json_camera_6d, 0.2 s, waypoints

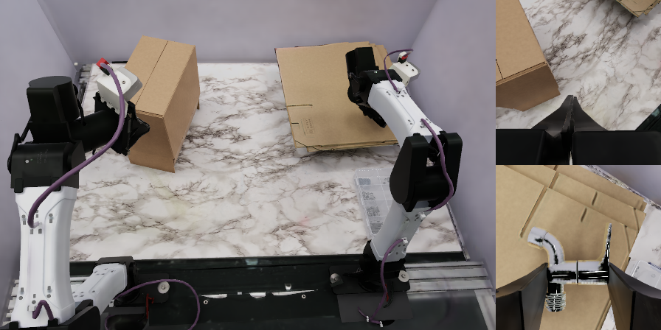R 369 -149 991, 68 -1 74, 53 70 -48, 62. L -210 -78 717, 54 -40 74, 79 54 -29, 0. Camera 933, 4 -50 -86
{"right": {"position": [0.369, -0.149, 0.991], "rotation": [0.510, -0.714, -0.479, 0.530, 0.700, -0.479], "gripper": 0.062}, "left": {"position": [-0.210, -0.078, 0.717], "rotation": [0.289, -0.739, -0.608, 0.788, 0.545, -0.288], "gripper": 0.000}}

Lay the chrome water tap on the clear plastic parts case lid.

{"right": {"position": [0.374, -0.135, 0.962], "rotation": [0.514, -0.680, -0.522, 0.542, 0.730, -0.417], "gripper": 0.021}, "left": {"position": [-0.210, -0.078, 0.717], "rotation": [0.289, -0.740, -0.608, 0.789, 0.544, -0.287], "gripper": 0.000}}
